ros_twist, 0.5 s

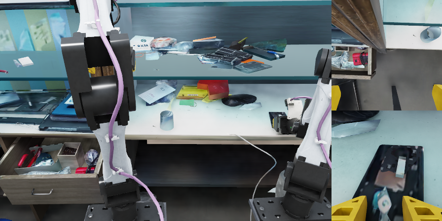R 383 -363 16, 91 -1 -42, -2 -100 -2, 31. L 276 264 297, 47 0 -88, -2 -100 -1, 93. Camera -380 123 540, 86 -2 -51, -4 -100 -1

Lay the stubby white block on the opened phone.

right_twist: {linear: {x: -0.018, y: 0.003, z: 0.083}, angular: {x: -0.03, y: -0.31, z: 0.04}}
right_gripper: {position: 0.034}
left_twist: {linear: {x: 0.000, y: 0.000, z: 0.000}, angular: {x: 0.00, y: 0.00, z: 0.00}}
left_gripper: {position: 0.093}
